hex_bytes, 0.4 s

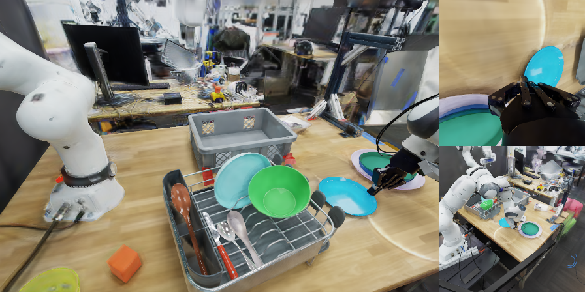R 532 523 515, -41 91 -5, -91 -41 -8, 3. Camera 545, 1 56 83, 100 -2 0

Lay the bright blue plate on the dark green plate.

7F38CA5B97747FA7FFFFF
